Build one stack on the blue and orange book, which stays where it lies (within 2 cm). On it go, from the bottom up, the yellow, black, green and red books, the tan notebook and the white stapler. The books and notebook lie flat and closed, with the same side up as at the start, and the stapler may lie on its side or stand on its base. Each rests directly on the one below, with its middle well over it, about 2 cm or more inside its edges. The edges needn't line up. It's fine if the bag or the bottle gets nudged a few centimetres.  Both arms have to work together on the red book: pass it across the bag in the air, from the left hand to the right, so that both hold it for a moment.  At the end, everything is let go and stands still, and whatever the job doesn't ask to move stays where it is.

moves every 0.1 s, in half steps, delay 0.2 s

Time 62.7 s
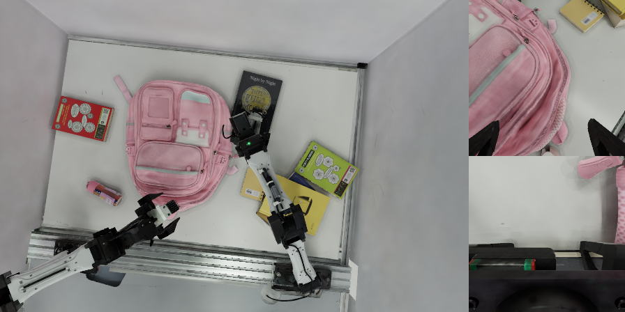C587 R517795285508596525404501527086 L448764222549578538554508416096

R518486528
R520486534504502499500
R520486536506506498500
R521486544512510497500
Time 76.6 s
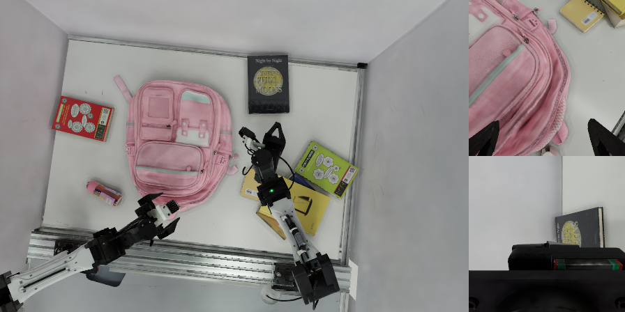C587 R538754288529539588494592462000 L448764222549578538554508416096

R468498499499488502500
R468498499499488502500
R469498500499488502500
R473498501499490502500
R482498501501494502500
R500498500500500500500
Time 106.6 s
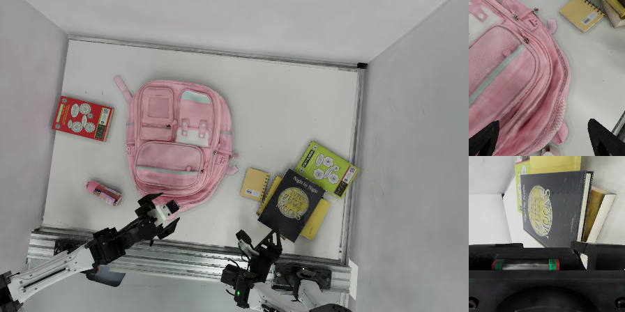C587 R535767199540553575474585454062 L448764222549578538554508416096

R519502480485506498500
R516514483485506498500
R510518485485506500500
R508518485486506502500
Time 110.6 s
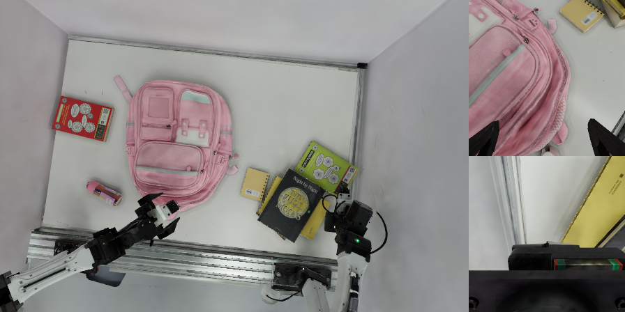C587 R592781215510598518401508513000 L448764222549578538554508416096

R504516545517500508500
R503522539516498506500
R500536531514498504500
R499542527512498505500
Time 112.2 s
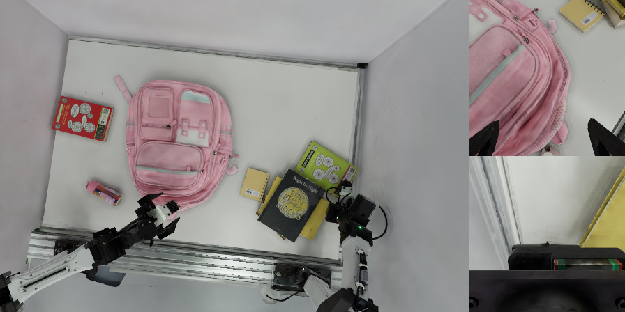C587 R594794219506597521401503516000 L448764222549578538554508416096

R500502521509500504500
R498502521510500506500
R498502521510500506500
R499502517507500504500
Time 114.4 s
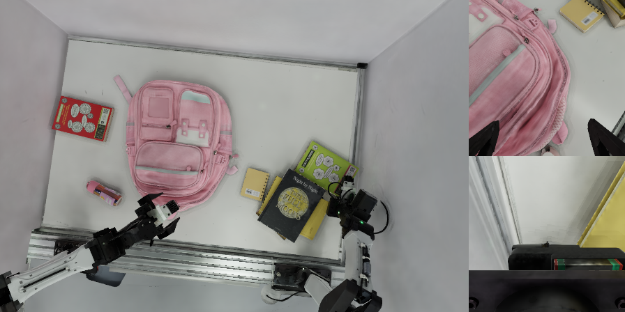C587 R596795225504597525401499517000 L448764222549578538554508416096

R505486532
R502488531
R499490534
R498492538
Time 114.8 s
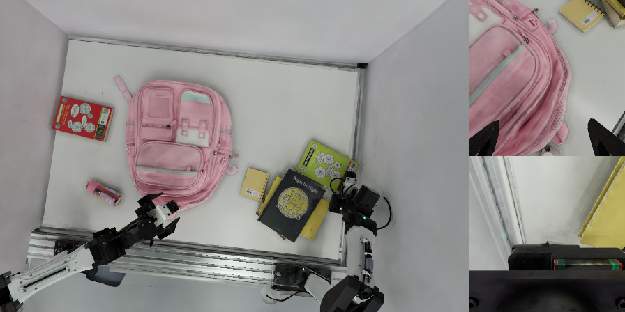C587 R597794229504597525401499517000 L448764222549578538554508416096

R498492546
R498492551
R499492556
R498492561
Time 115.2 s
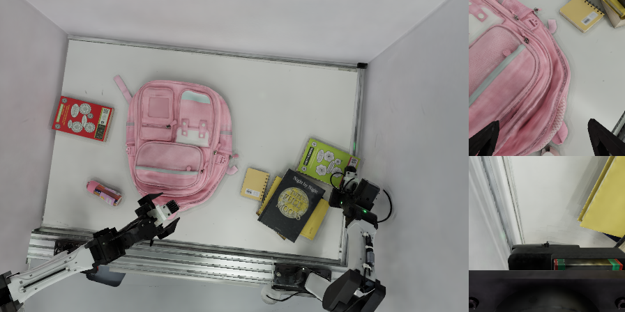C587 R597794234503597525401499517000 L448764222549578538554508416096

R500492566
R501492570
R501492577
R500492581
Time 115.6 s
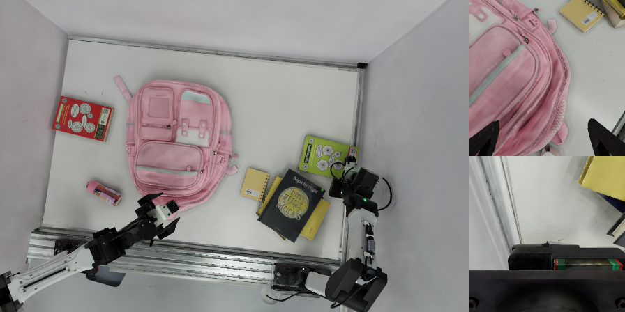C587 R597794244503597525401499516000 L448764222549578538554508416096

R499492571
R496494559
R495494541
R495496533
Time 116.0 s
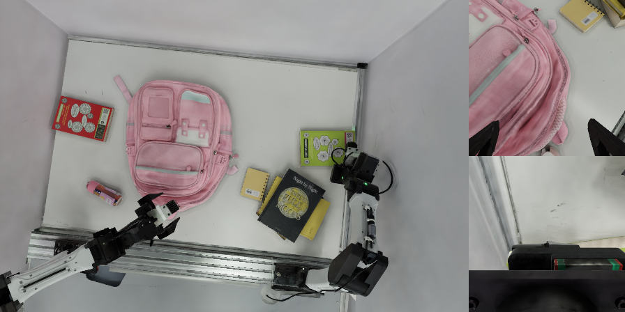C587 R598793255504596526401499516000 L448764222549578538554508416096

R494494523
R494494516
R493494510
R492494508
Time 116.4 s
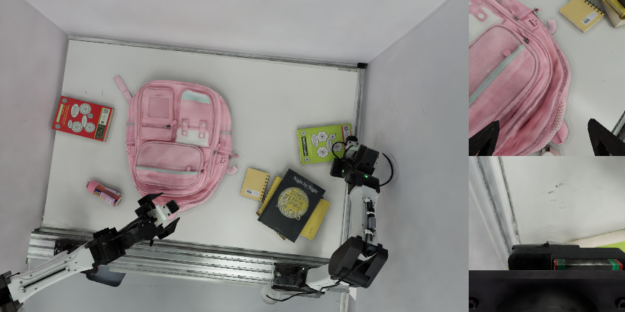C587 R599794259503597526401499517000 L448764222549578538554508416096

R488498480
R484502457
R483504449
R488474456
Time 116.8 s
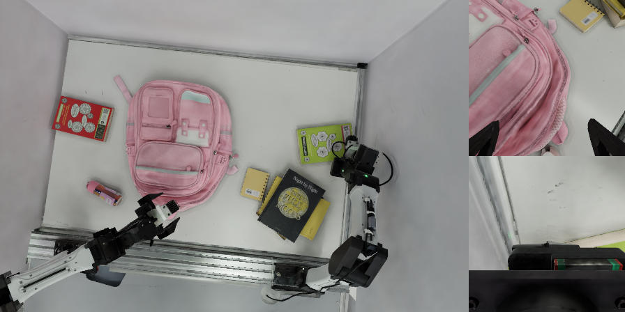C587 R598794258503597525401499517000 L448764222549578538554508416096

R495452466
R496430478
R496414478
R498428480
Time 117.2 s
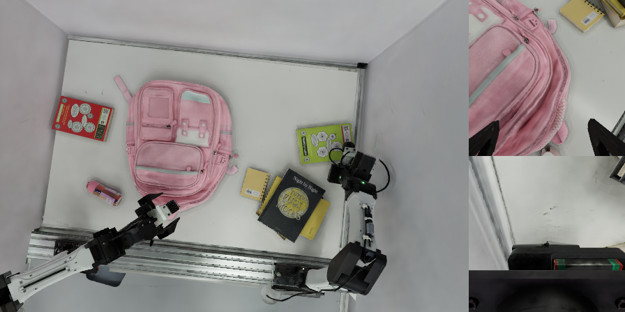C587 R596792253503597525401499517000 L448764222549578538554508416096

R501448487
R502466491
R502478491
R502476493
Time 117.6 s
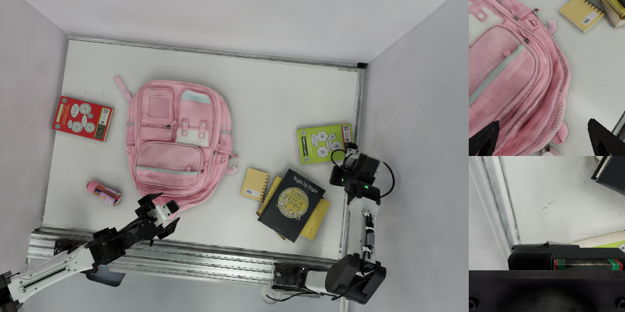C587 R596786251503597525401499517000 L448764222549578538554508416096

R505476496
R504476499503496497500
R504480501505498496500
R504486501
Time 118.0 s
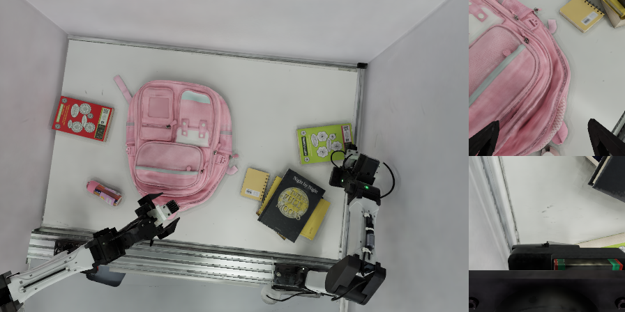C587 R595786250503597524401499517000 L448764222549578538554508416096

R504496501
R502504499
R502508499
R500506500
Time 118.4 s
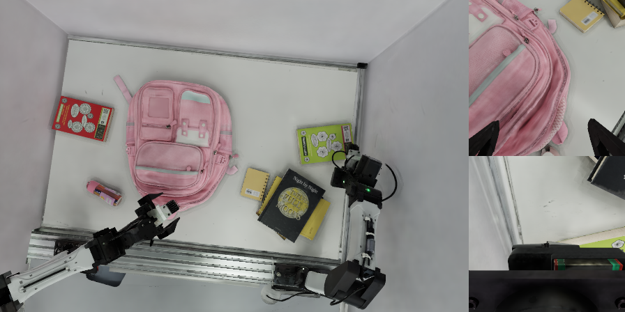C587 R596783250504596526401500516000 L448764222549578538554508416096

R500508500
R500506500
R500506500
R500506500
R500506500
R500506500
R494506502498496501514
R491506505498492501512
R481506507498484501530
R474504511498478501519
R469504515498474501532
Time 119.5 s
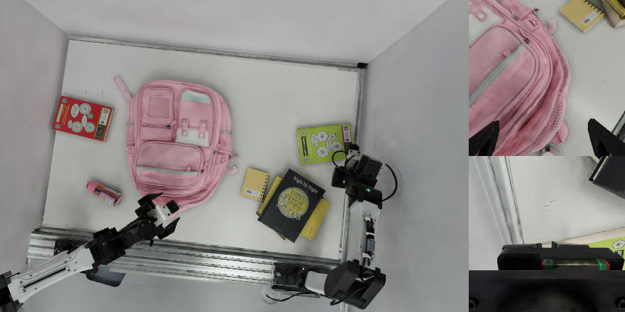C587 R596783251504596526401500514018 L448764222549578538554508416096

R464504519499472502520
R462504519499470502533
R462506521499470502521
R464506519497472505527
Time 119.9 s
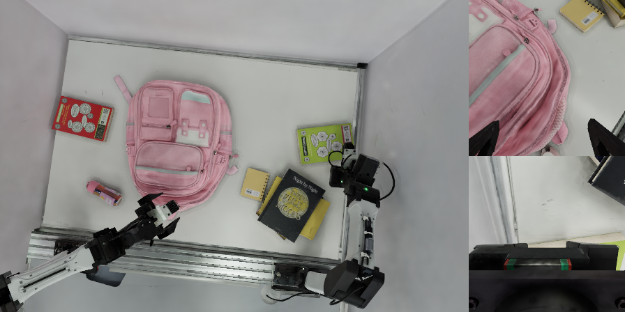C587 R593783252503596526400502504057 L448764222549578538554508416096

R463506517498474507514
R468512513498480507513
R471518508498484507500
R475532507498488507500
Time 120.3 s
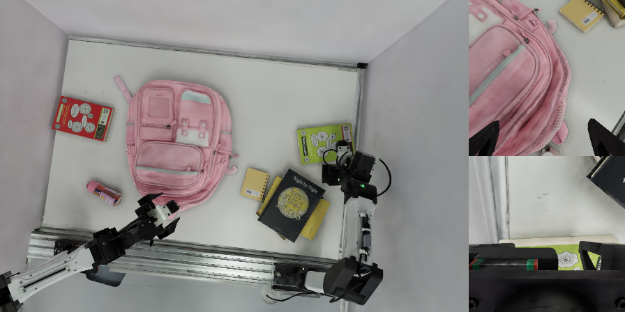C587 R591783254501596527400503494085 L448764222549578538554508416096

R477542507498490507500
R479546506498492507500
R478548502498494507500
R477544500498494507500
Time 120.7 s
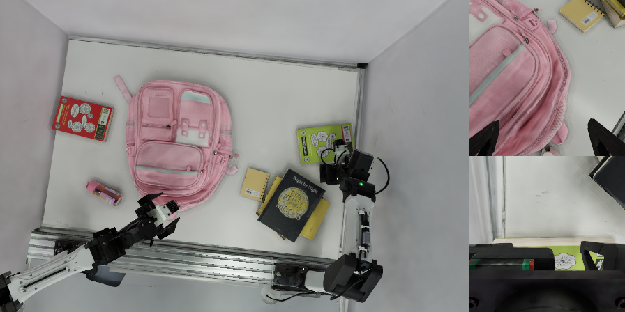C587 R590786255501596527400503492088 L448764222549578538554508416096

R478540502498494507500
R480534502498494507500
R480534502498494507500
R479534498498494507500
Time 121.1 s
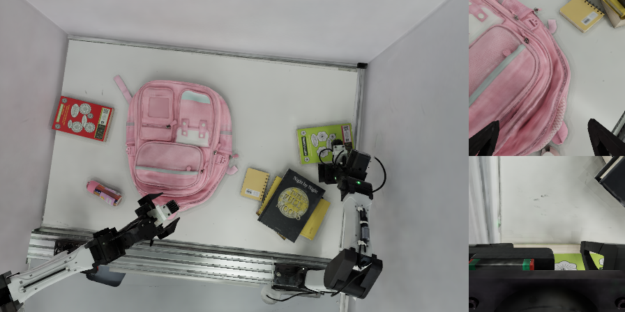C587 R590789255501596527400503492088 L448764222549578538554508416096

R478536496498494507500
R478532496496494507500
R478528496496494507500
R479522498498494507500
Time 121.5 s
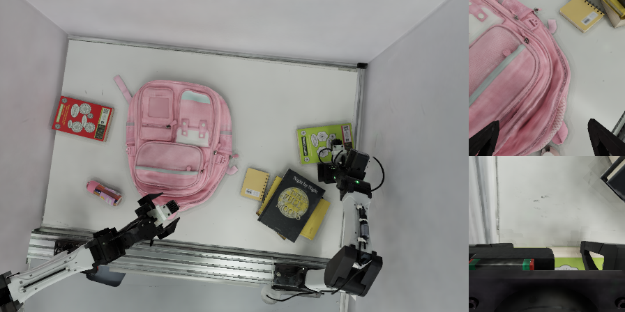C587 R590792255501596527400503491088 L448764222549578538554508416096

R479518498498494507500
R478518496498494507500
R477518494496494507500
R480516495496496507500
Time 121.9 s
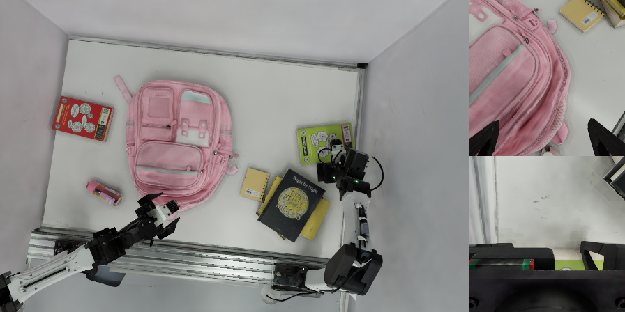C587 R590793256500596527400503491088 L448764222549578538554508416096

R484512496497498505500
R493506496
hold
hold
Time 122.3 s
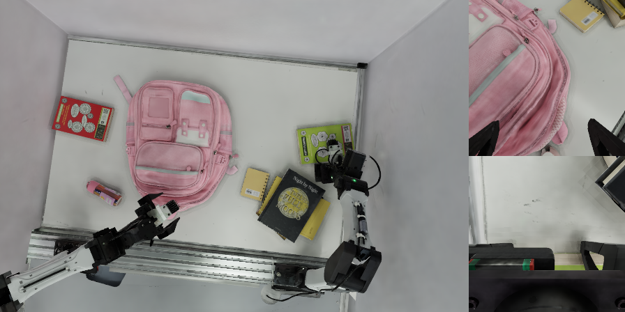C587 R588795255497597526401500489088 L448764222549578538554508416096

R502496501
R502496501
R502496501
R502496501
R502496501
R502496501
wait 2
R500496508
R499496517
R499494525
R500492531
R502492537
R500494531
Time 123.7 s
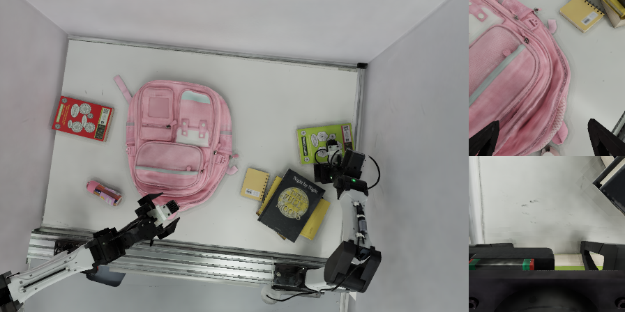C587 R587795256497596526401500489088 L448764222549578538554508416096

R500494529
R500492531
R499490534
R497492534500506500500
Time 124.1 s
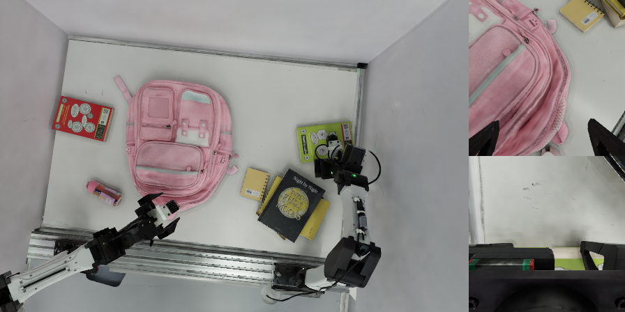C587 R587794260497596526401500488088 L448764222549578538554508416096

R496494537502506499500
R495496541504508499500
R497496547506506498500
R499496554508504500500
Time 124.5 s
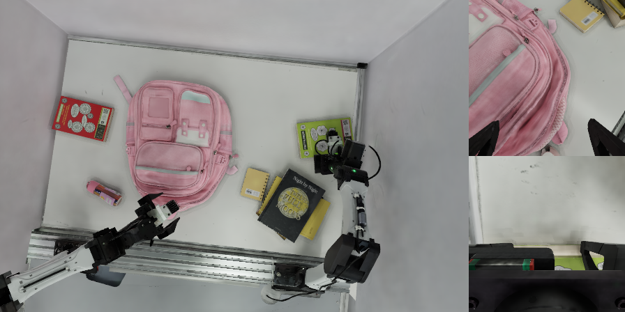C587 R587793264497596527401499490088 L448764222549578538554508416096

R499494563510504499500
R499492571512504499500
R497490578516502500500
R497490584518502499500
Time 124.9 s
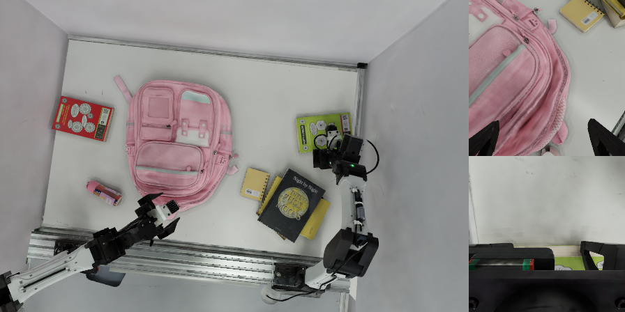C587 R586793269497596529400499491088 L448764222549578538554508416096

R494490591521502500500
R495490599521502500500
R492488610523502502500
R490486613525502501500
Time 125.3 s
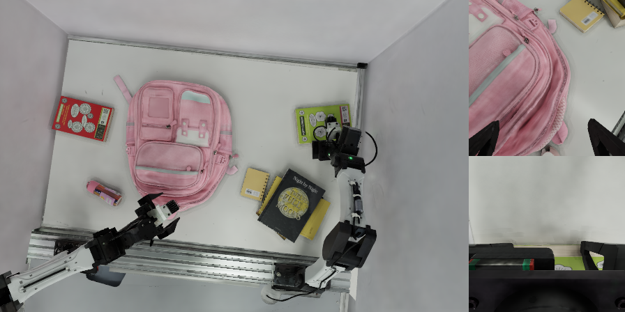C587 R585794279497594534400500491088 L448764222549578538554508416096

R490486613526502503500
R490486611528502503500
R490484613528502503500
R488484613528502503500
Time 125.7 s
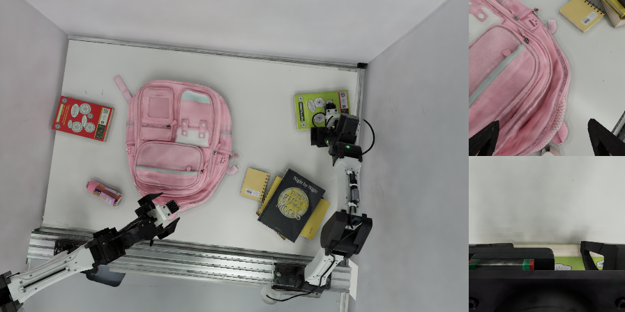C587 R584793292497591542400500491088 L448764222549578538554508416096

R488484613528502503500
R486484614528500503500
R488484605526500503500
R489486594523500502500
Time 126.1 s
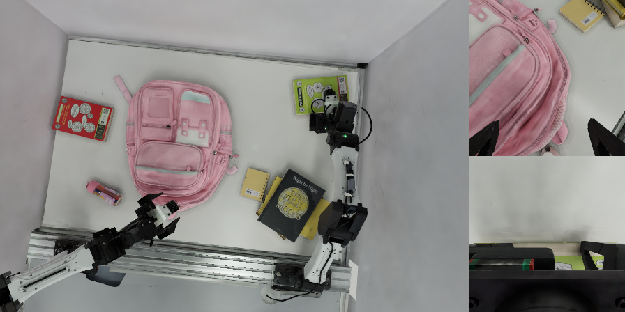C587 R583793307496586550400501492088 L448764222549578538554508416096

R490488567517502501500
R489490549511502503500
R491492540509502504500
R490494538509506502500
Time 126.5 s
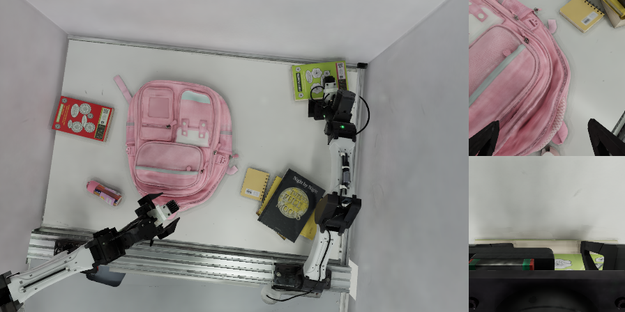C587 R583793317496582558400501491088 L448764222549578538554508416096

R487496535511508501500
R485496535513514501500
R483498536514518498500
R483502536512522499500
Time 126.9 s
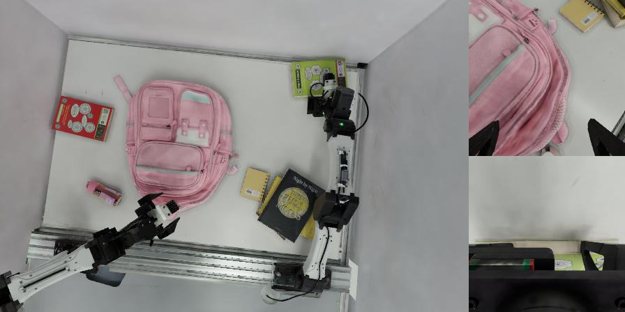C587 R582793320496581558400499494088 L448764222549578538554508416096

R485504535512524497500
R490504532512520497500
R494500531512518497500
R499496532512520497500
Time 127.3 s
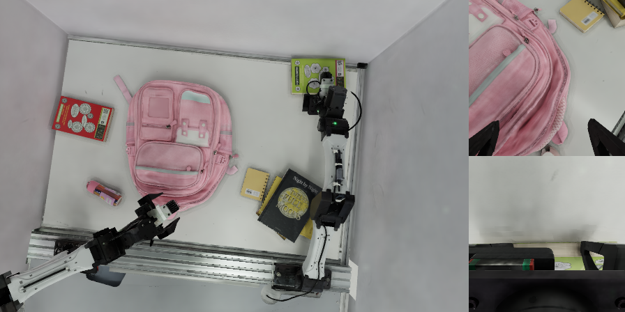C587 R579794321500581558400499501088 L448764222549578538554508416096

R502496529512516497500
R505496526510512497500
R508496521509508495500
R508496521507508496500
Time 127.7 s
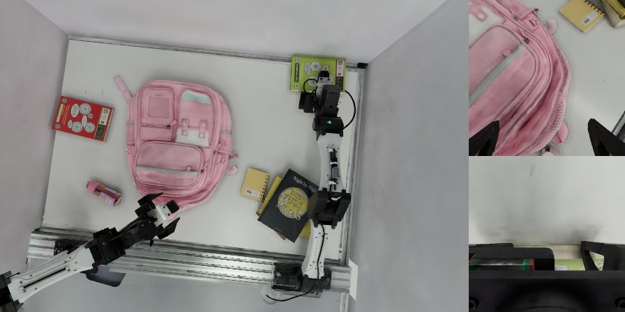C587 R577795323503580559400499507088 L448764222549578538554508416096

R507496519507506496500
R509496518507506496500
R511496516507504496500
R508496514508504498500
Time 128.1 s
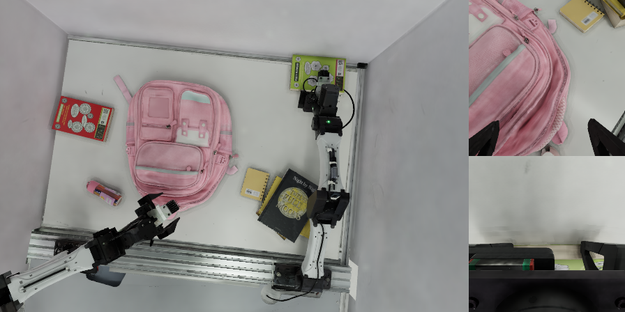C587 R577795323505580559400499509088 L448764222549578538554508416096

R506496513508502498500
R506496513508500498500
R505496511506500498500
R505496511506500498500
